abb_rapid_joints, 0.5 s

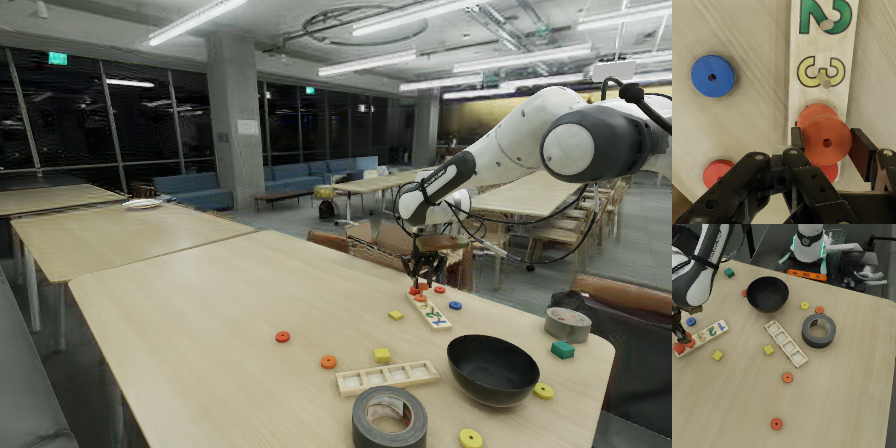R joints -12 38 -13 -90 10 128 8, 652 -270 66, 0 0 -100, 59 81 0, 36. Camera 189 554 508, 69 -68 -26, -71 -71 -1
MoveAbsJ [-12.0,37.6,-12.9,-89.9,9.6,128.0,8.2], vmax, fine, tool0;
g_MoveTo 35.8;

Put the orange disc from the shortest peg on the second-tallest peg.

MoveAbsJ [-12.0,37.8,-12.9,-89.3,9.5,126.9,8.2], vmax, fine, tool0;
g_MoveTo 19.6;
